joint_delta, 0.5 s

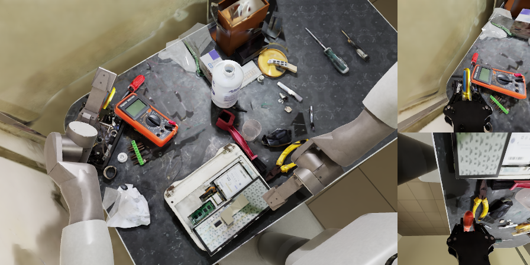R joints 113 12 -134 -126 108 62 -14, 218 -135 68, 1 -28 -96, 100 6 0, 26. L joints -89 42 104 -60 -53 28 -32, 669 276 145, 54 -28 -80, -74 -60 -29, 22. Camera 261 194 985, 23 -13 -97, -53 -85 -1

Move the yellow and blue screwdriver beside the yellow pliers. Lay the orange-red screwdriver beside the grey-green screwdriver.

R568548416493270451699482 L507560457312492575560481
